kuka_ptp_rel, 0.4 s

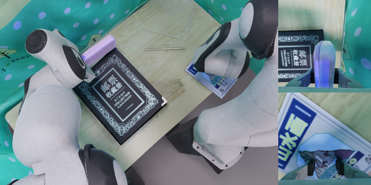R joints -41 17 -4 -167 10 172 34, 179 -431 15, -15 15 -98, -69 -72 -1, 42. L joints -12 17 -10 -125 -18 145 -52, 526 1 177, -1 -24 -97, 100 0 -1, 29. Camera 146 31 1056, 16 -14 -98, -64 -77 0

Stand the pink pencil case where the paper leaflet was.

R: PTP_REL {A1 5.76, A2 -5.88, A3 -0.94, A4 3.55, A5 -3.10, A6 -8.53, A7 5.25}
R: GRIP(59.6)
L: GRIP(21.8)
